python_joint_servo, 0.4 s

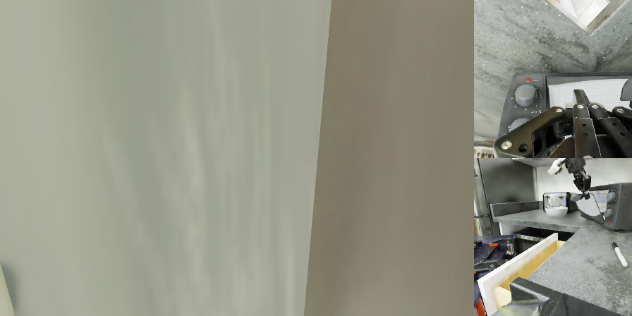R joints 10 2 -3 -144 1 174 3, 570 75 148, 44 6 -90, -5 100 5, 0. Camera -134 547 546, 64 -60 -47, -68 -73 0
arm.servo_j([0.177, 0.036, -0.045, -2.519, 0.021, 3.035, 0.048])
arm.gripper.move(0.000)

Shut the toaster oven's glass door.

arm.servo_j([0.164, 0.145, -0.041, -2.296, 0.045, 2.926, 0.021])
